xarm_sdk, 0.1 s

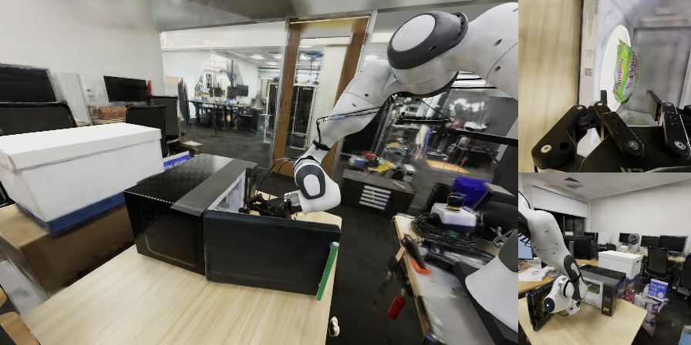R 635 -86 128, 85 32 -42, 39 15 91, 53. Camera 360 421 561, 38 -84 -40, -89 -44 8
arm.set_servo_cartesian([635.0, -85.7, 127.9, 114.6, -0.1, 110.7])
arm.set_gripper_position(510)

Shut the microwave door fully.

arm.set_servo_cartesian([590.4, -111.7, 176.9, 118.7, -0.3, 113.2])
arm.set_gripper_position(475)
